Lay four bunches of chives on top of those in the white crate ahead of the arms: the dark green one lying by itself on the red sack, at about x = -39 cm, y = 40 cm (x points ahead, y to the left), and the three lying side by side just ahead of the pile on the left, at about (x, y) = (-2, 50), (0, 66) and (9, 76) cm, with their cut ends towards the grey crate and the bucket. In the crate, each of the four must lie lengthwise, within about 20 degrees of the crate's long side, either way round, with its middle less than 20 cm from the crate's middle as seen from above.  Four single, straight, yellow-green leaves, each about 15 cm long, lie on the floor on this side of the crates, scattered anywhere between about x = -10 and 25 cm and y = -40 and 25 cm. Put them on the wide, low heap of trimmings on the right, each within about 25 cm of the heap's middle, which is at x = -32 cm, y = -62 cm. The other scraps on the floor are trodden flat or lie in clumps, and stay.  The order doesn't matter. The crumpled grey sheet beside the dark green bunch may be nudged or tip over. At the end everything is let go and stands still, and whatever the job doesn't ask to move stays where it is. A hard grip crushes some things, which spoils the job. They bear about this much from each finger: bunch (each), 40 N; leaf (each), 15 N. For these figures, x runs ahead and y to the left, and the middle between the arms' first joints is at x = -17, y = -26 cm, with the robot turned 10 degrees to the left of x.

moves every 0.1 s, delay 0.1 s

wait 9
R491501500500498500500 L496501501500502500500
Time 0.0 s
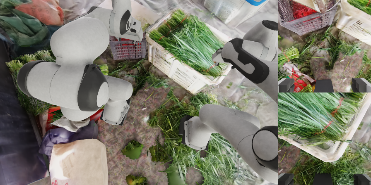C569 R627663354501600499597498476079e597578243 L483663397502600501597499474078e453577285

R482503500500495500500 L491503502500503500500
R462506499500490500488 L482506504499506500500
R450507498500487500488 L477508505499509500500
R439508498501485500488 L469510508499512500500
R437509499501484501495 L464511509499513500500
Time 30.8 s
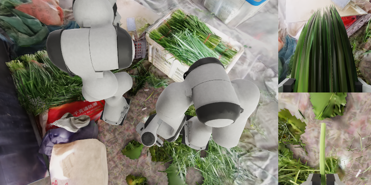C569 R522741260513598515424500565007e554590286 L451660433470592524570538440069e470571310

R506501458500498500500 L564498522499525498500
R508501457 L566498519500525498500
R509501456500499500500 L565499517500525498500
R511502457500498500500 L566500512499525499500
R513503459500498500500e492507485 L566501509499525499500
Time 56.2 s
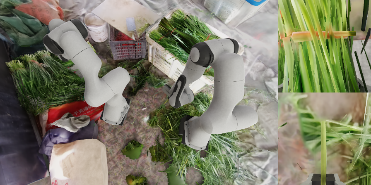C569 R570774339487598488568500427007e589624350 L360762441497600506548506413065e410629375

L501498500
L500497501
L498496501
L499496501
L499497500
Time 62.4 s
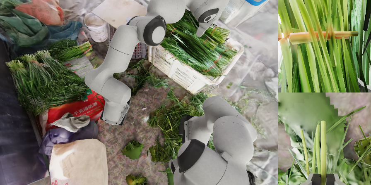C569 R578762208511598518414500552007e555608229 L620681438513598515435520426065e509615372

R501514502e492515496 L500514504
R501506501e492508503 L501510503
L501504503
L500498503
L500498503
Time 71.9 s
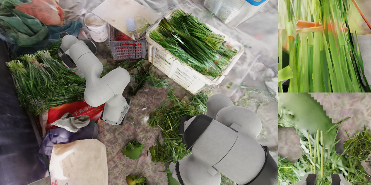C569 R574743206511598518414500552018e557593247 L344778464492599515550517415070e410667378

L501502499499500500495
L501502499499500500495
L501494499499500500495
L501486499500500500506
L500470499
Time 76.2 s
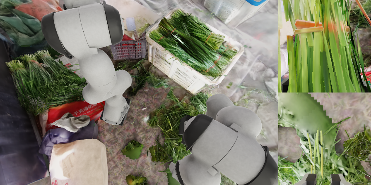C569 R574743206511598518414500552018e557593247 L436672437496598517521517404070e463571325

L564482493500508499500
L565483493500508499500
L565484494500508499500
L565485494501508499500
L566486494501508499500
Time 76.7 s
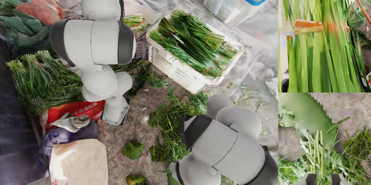C569 R574743206511598518414500552018e557593247 L471664433499598518505518402070e471571314

L566486495500508499500
L567487495500508499500e498500500
L567488496500509499500e497499506
L567490496500509500500
L566492497500509500500
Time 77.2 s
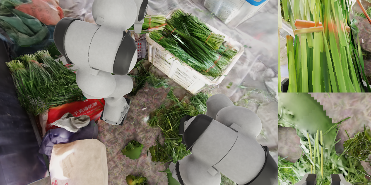C569 R574743206511598518414500552018e557593247 L506659429502598519489519403070e473571312

L567491497500509499500
L567493497499509499500
L567494498499509499500
L569495498500509500500
L569495497500509500500
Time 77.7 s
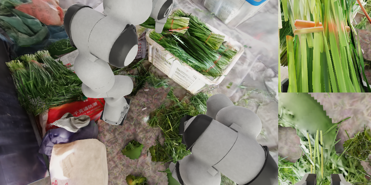C569 R574743206511598518414500552018e557593247 L541656427506598519471519406070e474572323

L568495498500509500500
L568495499500509499500
L568496499500509499500
L569496497499509500500
L568496498499509500500
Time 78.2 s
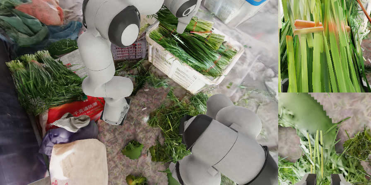C569 R574743206511598518414500552018e557593247 L577655424510598518454520413070e479578345

L568498500500509500500
L559515506500507500500
L551529509500505501500
L530534513e528529519
L515529512
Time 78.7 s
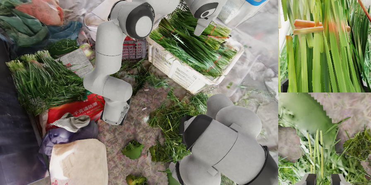C569 R574743206511598518414500552018e557593247 L606664425512598516442520421070e493593363

L502518506
L501516502
L501510500
L501504501
L501498501
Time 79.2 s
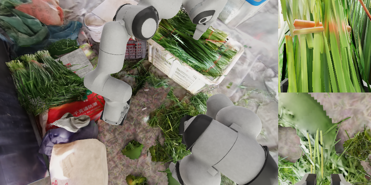C569 R574743206511598518414500552018e557593247 L608673427512598516442520421070e497598366

L501499501
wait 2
L501499501500500500514
L501500501500500500509
L501500500500500500507
L500502500
hold
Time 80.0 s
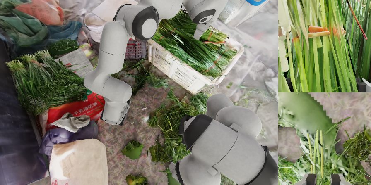C569 R574743206511598518414500552018e557593247 L608672427512598517442520421078e497598366

hold
L499493499
L498486498
L495470494
L493460492
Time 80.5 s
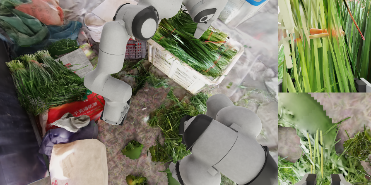C569 R574743206511598518414500552018e557593247 L608668427512598517443521421078e496596365

L484453487
L478453484
L472462483
L470470483
L477485486
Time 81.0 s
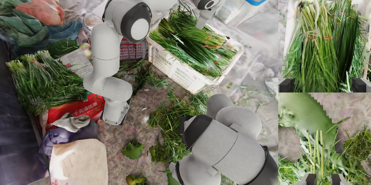C569 R574743206511598518414500552018e557593247 L599645420512598517443521421078e489585355

L484490490
L494497494
L497501498
L499503499
L499503499
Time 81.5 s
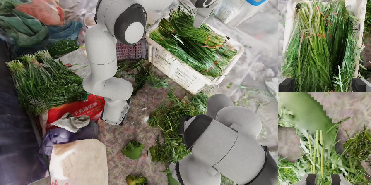C569 R574743206511598518414500552018e557593247 L594640417512598517443521421078e484581349

L500502498
L500502498
hold
hold
hold
hold
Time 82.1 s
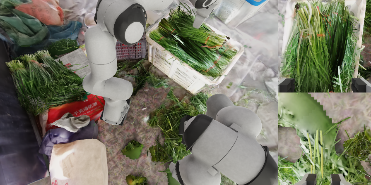C569 R574743206511598518414500552018e557593247 L594641417512598517443521421078e484580349

hold
hold
hold
hold
hold
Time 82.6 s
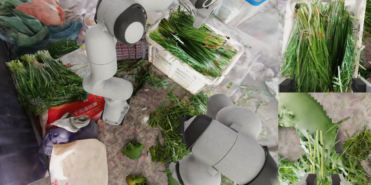C569 R574743206511598518414500552018e557593247 L594641417512598517443520421078e484580349

hold
hold
hold
hold
hold
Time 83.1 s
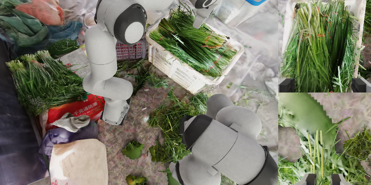C569 R574743206511598518414500552018e557593247 L594641417512598517442520421078e484580349

done
